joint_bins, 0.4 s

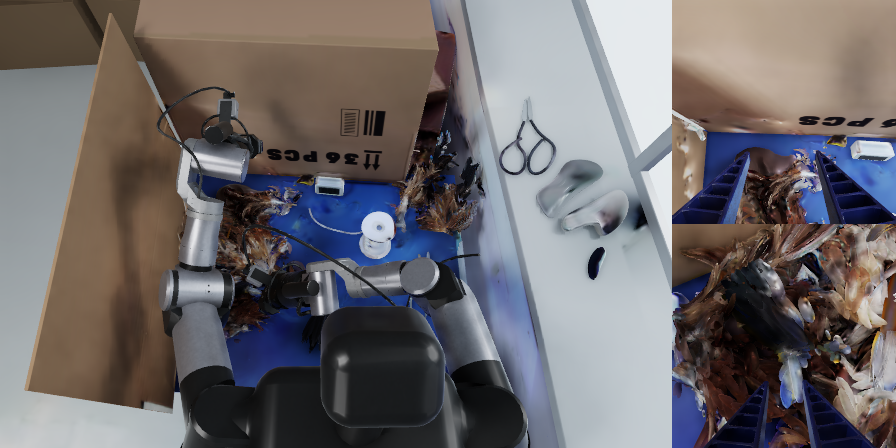R joints -88 -10 99 -72 -61 18 -55, 354 241 47, 19 70 -69, 94 -34 -10, 30. L joints -71 34 -5 -64 28 81 79, 669 256 309, 71 -2 -70, -3 -100 0, 59. Camera -19 34 1275, 43 -1 -90, -2 -100 0

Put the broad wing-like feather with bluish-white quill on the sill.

138 130 121 134 125 131 113 79 128 128 128 128 128 128 128 146
